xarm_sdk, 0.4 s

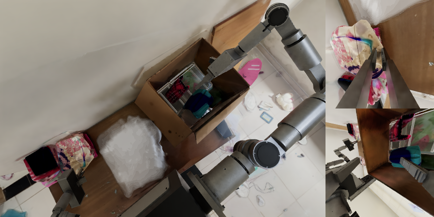R 277 -439 467, 2 64 -77, -2 -77 -64, 85. L 344 294 140, 38 -14 -92, -86 32 -40, 9. Camera 208 -180 1114, 14 -10 -98, -62 -79 0
right.set_servo_cartesian([277.2, -438.9, 467.2, -140.2, 0.0, -1.5])
right.set_gripper_position(781)
left.set_servo_cartesian([344.3, 294.3, 140.2, -156.3, 0.1, -110.6])
left.set_gripper_position(84)

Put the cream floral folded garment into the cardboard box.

right.set_servo_cartesian([323.7, -421.8, 544.6, -135.6, -0.5, -1.1])
right.set_gripper_position(843)
left.set_servo_cartesian([343.7, 294.5, 139.7, -156.4, 0.0, -110.5])
left.set_gripper_position(0)
